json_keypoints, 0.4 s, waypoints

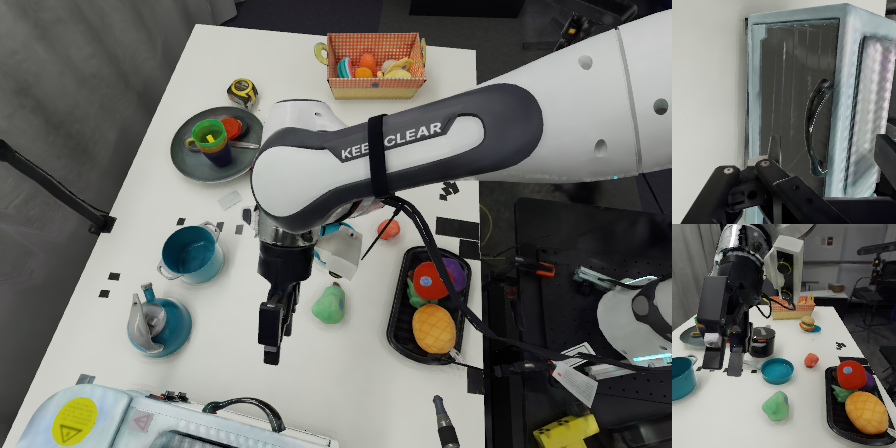R 660 178 250, -1 75 -66, 1 66 75, 71. Camera 563 245 832, 7 -43 -90, -99 -16 0
{"arm": {"points": [660.8, 87.8, 329.1, 659.4, 148.4, 216.0, 660.1, 208.2, 284.6]}}

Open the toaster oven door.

{"arm": {"points": [679.6, 142.4, 280.0, 683.1, 210.7, 176.6, 685.9, 252.0, 222.6]}}
